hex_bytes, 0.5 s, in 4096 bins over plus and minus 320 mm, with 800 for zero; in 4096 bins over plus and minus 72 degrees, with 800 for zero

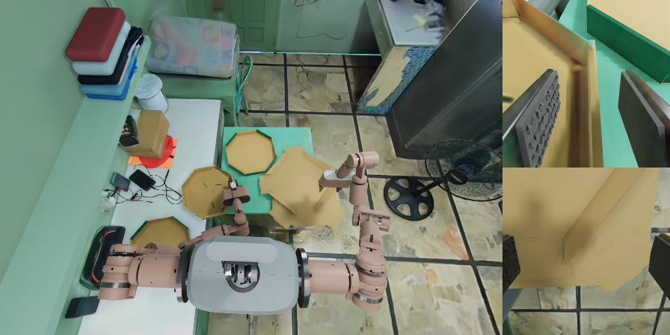R 400 1154 427, 1 100 1, 100 -1 -3, 82. L -118 1297 521, -18 57 80, 98 1 22, 35. Camera 1345, 0 90 43, 100 0 0

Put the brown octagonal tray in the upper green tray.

8008008008008008000167997F180E7F6802805FFF
